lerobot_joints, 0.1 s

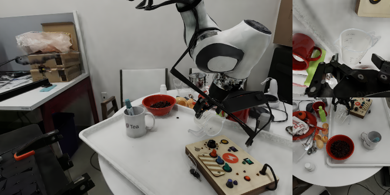R joints -22 57 11 -89 27 145 -106, 685 -83 69, 14 38 -91, -93 36 1, 83. Camera 155 -369 396, 59 71 -39, 75 -66 -7
{"j1.pos": -21.9, "j2.pos": 57.3, "j3.pos": 11.0, "j4.pos": -88.8, "j5.pos": 26.7, "j6.pos": 144.8, "j7.pos": -106.5, "grip.pos": 100}

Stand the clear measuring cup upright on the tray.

{"j1.pos": -21.3, "j2.pos": 60.7, "j3.pos": 10.6, "j4.pos": -85.5, "j5.pos": 26.3, "j6.pos": 145.8, "j7.pos": -106.2, "grip.pos": 100}
